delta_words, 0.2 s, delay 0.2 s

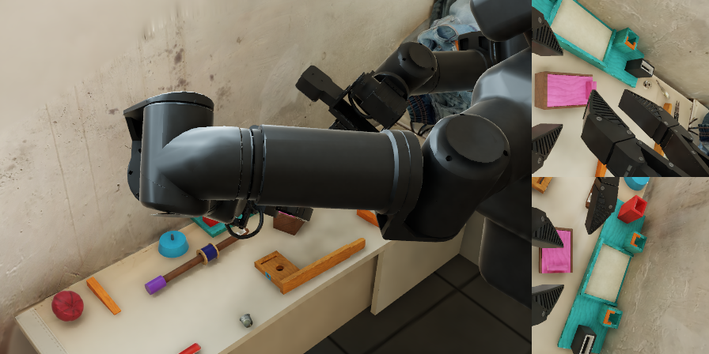R 77 800 1035, -44 87 23, 47 0 89, 44. L 36 841 992, 33 71 62, 88 0 -47, 79. Camera 904, 0 61 79, 100 0 0

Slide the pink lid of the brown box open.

R right 1 down 2 away 1 tipaway 0 close 1 L right 1 down 2 tipaway 0 close 1
